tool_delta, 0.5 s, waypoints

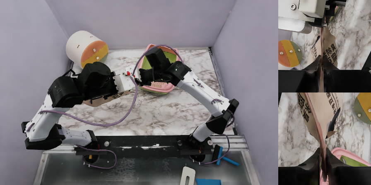R -32 636 411, -82 57 6, -17 -36 92, 10. L -104 554 344, 55 62 56, 31 47 -83, 5. Camera 951, -1 87 49, 100 2 0

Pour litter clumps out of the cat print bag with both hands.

R508479462516473487490 L515527498510523488495
